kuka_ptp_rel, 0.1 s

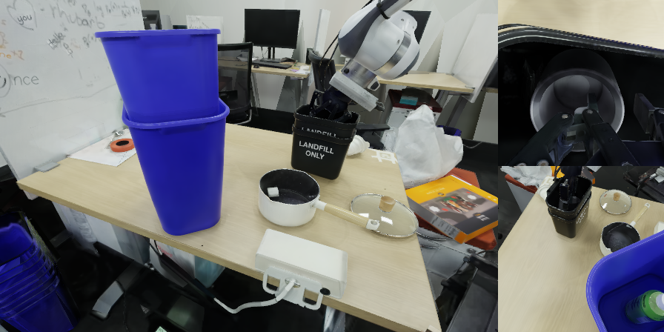R joints -18 29 5 -109 38 152 12, 697 -130 170, 40 24 -89, 75 47 46, 43. Camera 260 508 465, 66 -54 -53, -62 -78 2

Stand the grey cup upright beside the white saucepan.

PTP_REL {A1 0.08, A2 -0.01, A3 -0.03, A4 -0.05, A5 -0.16, A6 0.16, A7 0.01}
GRIP(2.3)
